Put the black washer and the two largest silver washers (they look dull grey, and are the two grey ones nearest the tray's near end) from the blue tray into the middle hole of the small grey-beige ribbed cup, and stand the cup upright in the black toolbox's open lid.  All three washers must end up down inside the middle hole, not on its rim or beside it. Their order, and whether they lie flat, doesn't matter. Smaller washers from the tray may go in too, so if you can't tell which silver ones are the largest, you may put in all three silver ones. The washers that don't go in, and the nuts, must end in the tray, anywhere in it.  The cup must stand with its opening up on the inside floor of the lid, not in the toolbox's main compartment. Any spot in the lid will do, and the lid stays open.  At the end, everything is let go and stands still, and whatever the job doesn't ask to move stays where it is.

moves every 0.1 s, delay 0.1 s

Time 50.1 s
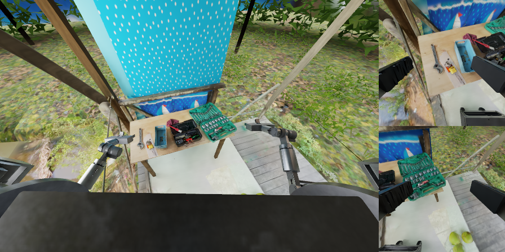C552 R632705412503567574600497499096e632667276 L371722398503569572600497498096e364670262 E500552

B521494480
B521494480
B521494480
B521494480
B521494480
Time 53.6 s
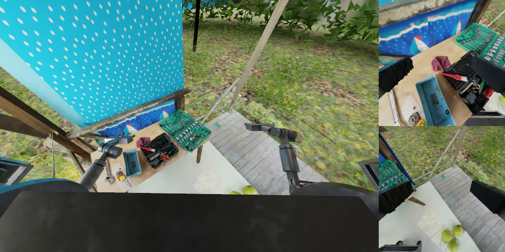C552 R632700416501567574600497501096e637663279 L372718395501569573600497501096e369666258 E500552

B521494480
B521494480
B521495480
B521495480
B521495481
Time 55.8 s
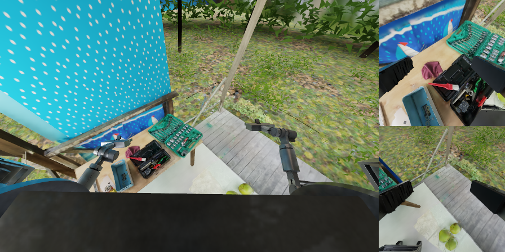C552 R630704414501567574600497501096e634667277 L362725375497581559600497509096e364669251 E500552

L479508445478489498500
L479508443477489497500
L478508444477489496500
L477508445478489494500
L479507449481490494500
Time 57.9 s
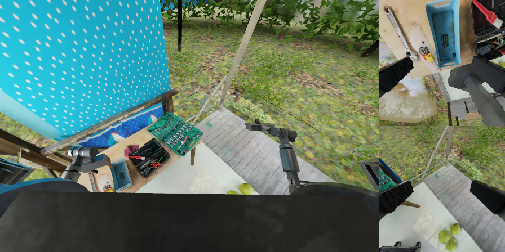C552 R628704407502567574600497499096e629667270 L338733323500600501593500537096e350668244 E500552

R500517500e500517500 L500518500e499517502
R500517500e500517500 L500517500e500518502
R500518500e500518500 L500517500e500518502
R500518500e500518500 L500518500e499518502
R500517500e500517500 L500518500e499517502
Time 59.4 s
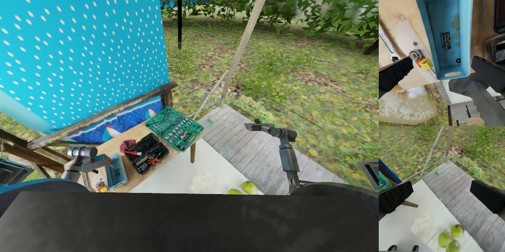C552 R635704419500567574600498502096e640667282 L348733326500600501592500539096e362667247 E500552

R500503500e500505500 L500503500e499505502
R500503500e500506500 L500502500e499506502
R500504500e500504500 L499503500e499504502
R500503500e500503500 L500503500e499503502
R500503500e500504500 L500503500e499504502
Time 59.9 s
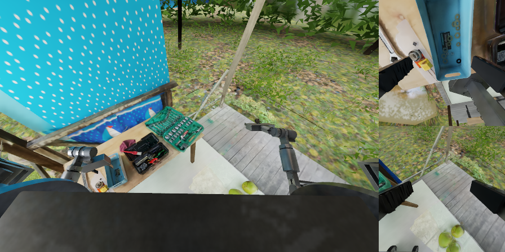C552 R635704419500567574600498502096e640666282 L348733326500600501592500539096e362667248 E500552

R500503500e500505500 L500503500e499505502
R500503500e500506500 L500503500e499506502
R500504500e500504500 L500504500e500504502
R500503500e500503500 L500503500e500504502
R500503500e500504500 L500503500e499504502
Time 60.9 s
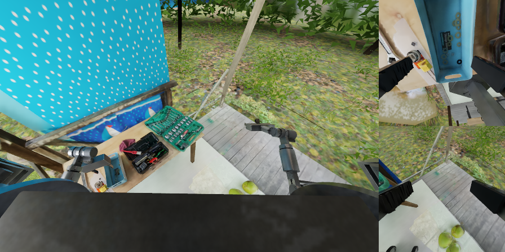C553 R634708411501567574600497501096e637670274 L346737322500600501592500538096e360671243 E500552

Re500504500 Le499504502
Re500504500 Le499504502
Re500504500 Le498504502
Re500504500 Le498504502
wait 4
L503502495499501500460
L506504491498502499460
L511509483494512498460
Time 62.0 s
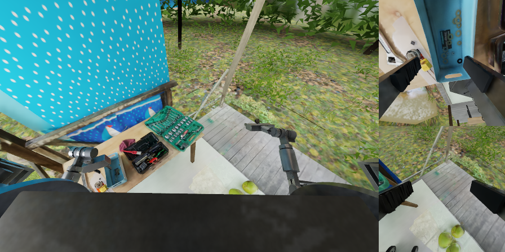C553 R634708411501567574600497501096e637670274 L347737320501600499593500537059e359670242 E500552

L515514476490522497470
L516523474487528498492
L517531473485533499500
L509541484491521500500
L502550496497507500500
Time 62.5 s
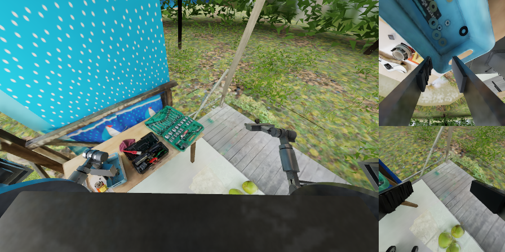C553 R634708411501567574600497501096e637670274 L355756307498597478599500489031e355669245 E500552

L501543497
L500535499
L500524499
L500513499
L500506500
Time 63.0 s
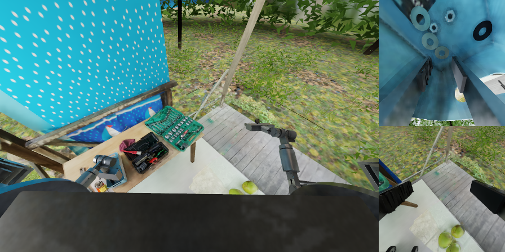C553 R634708411501567574600497501096e637670274 L355770307498597477599499488031e357670248 E500552

hold
hold
hold
L501502501
L501503501499500501500
L500504500
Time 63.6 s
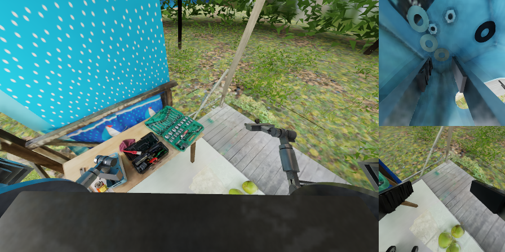C553 R634708411501567574600497501096e637670274 L355770307497597476599500488031e357670249 E500552

L500505500
L500504500
L500503500
L500503500
L500502500
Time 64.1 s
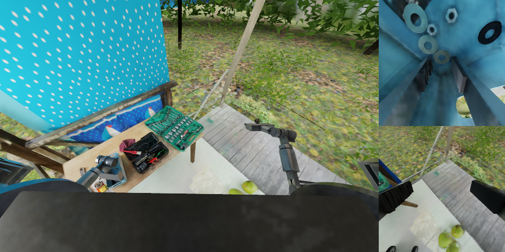C553 R634708411501567574600497501096e637670274 L355772307497597476599500488031e358670250 E500552

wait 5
L500501500
hold
hold
hold
hold
L500501500500500500489
L500501500500500500489
hold
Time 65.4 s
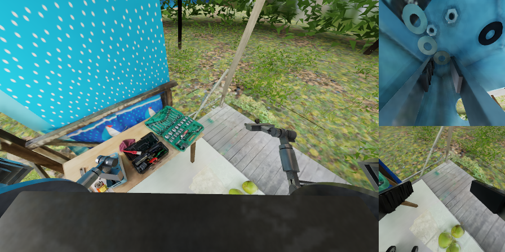C553 R634708411501567574600497501096e637670274 L355772307497597476599500488024e358670249 E500552

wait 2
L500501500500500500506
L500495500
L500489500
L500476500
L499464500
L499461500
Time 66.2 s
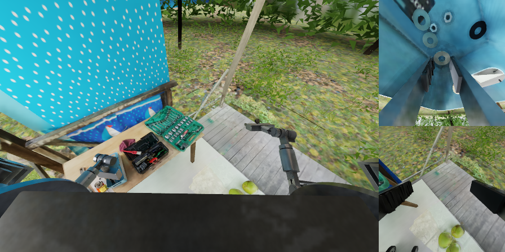C553 R634708411501567574600497501096e637670274 L355761307497597476599500488022e356670247 E500552

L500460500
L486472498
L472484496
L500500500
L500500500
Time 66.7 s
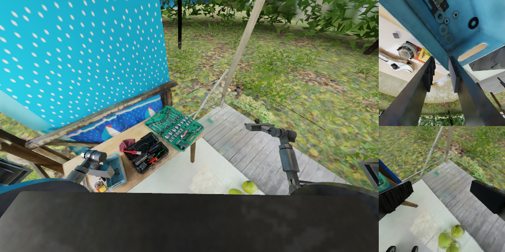C553 R634708411501567574600497501096e637670274 L351749306497597476599500488021e351668244 E500552

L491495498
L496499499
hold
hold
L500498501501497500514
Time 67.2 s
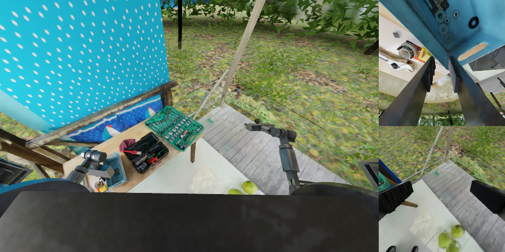C553 R634708411501567574600497501096e637670274 L349748306497597476599500489026e353668243 E500552

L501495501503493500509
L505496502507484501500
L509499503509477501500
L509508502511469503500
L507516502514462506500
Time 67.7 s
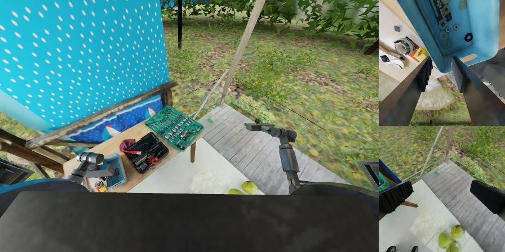C553 R634708411501567574600497501096e637670274 L352748308500600491596503526031e359669237 E500552

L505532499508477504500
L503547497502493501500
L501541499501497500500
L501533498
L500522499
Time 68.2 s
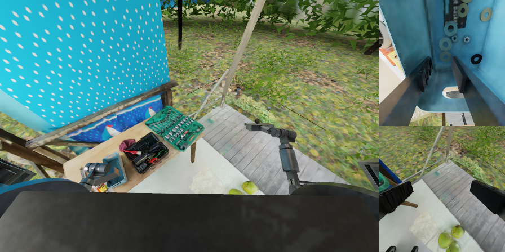C553 R634708411501567574600497501096e637670274 L353768308498600499588502547031e369670232 E500552

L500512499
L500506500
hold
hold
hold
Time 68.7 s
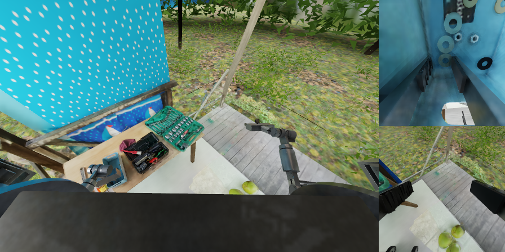C553 R634708411501567574600497501096e637670274 L353770308498600499588503547031e369670232 E500552

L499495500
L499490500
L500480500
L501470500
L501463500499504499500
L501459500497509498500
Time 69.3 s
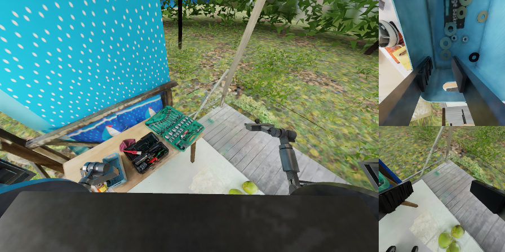C553 R634708411501567574600497501096e637670274 L353757308498600498590503545031e366670233 E500552

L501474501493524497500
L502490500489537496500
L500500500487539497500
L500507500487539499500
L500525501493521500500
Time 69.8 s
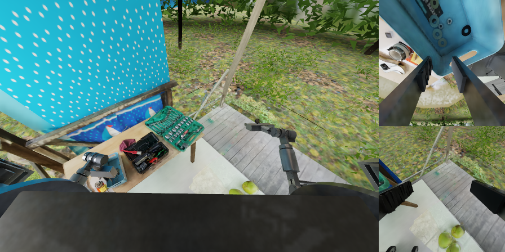C553 R634708411501567574600497501096e637670274 L354751307496597477598500481031e355669242 E500552

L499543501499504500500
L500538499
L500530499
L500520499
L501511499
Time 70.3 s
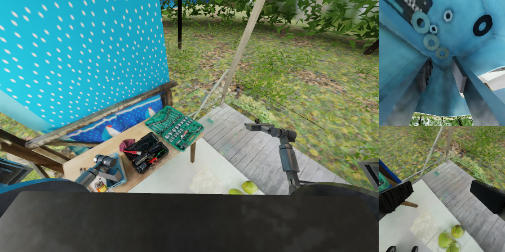C553 R634708411501567574600497501096e637670274 L354769307495597477597500477031e355670248 E500552

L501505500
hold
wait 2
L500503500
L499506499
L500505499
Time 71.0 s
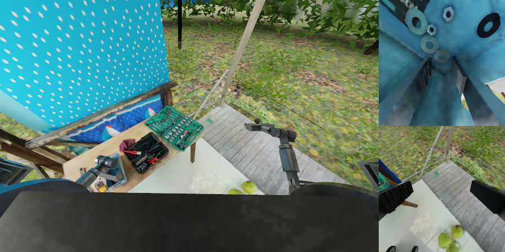C553 R634708411501567574600497501096e637670274 L354771307495597477597500477031e356670249 E500552

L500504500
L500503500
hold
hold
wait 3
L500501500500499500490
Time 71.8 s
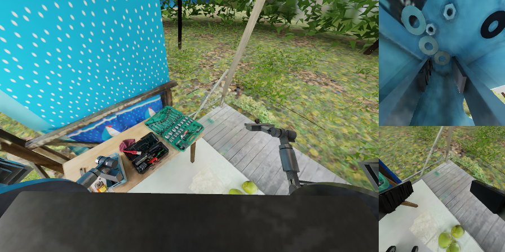C553 R634708411501567574600497501096e637670274 L354772307495597477597500477028e356670249 E500552

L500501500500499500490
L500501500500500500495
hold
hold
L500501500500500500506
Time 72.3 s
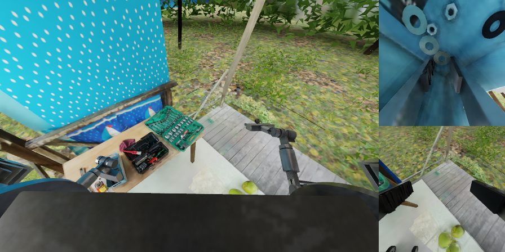C553 R634708411501567574600497501096e637670274 L354772307495597476597500477024e355670249 E500552

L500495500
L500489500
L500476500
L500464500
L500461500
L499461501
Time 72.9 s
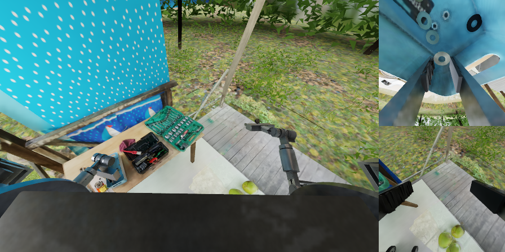C553 R634708411501567574600497501096e637670274 L354755306495597476597500477024e352668245 E500552

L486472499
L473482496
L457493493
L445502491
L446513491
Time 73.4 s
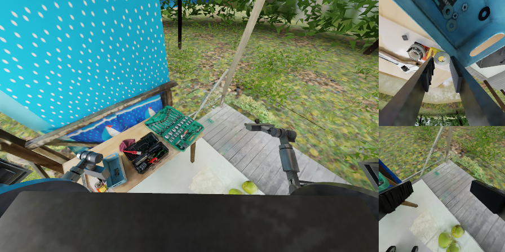C553 R634708411501567574600497501096e637670274 L334750304495597477597500477024e343665243 E500552

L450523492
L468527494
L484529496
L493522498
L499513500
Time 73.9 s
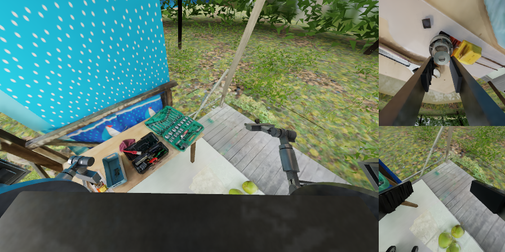C553 R634708411501567574600497501096e637670274 L321763302495597477597500477024e338663244 E500552

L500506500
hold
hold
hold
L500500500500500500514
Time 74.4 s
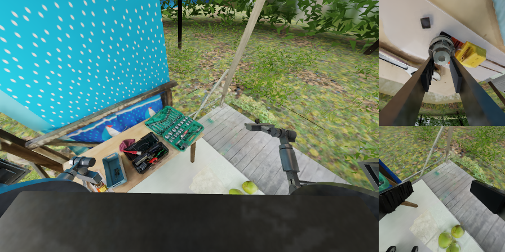C553 R634708411501567574600497501096e637670274 L321763302495597476597500477029e338663244 E500552

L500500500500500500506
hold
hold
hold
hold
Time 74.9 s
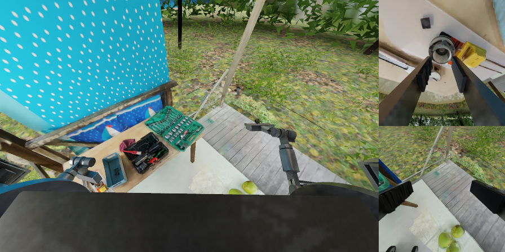C553 R634708411501567574600497501096e637670274 L321763301495597476597500477031e338663243 E500552

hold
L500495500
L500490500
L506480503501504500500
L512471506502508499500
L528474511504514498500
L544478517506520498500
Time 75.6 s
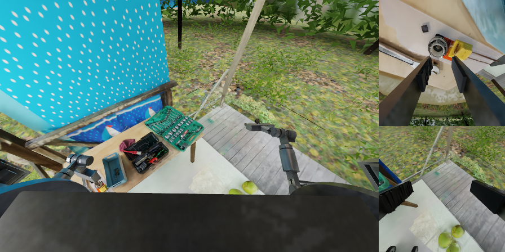C553 R634708411501567574600497501096e637670274 L328752305493598481593499464031e338662241 E500552

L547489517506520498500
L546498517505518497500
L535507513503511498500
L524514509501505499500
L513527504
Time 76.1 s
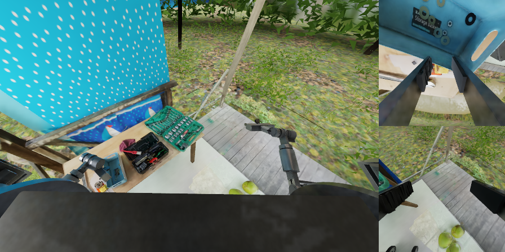C553 R634708411501567574600497501096e637670274 L349752312493599490581500441031e342664241 E500552

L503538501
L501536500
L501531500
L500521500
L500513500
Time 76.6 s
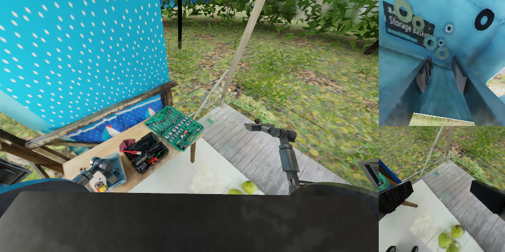C553 R634708411501567574600497501096e637670274 L350769313493599490580500440031e347666244 E500552

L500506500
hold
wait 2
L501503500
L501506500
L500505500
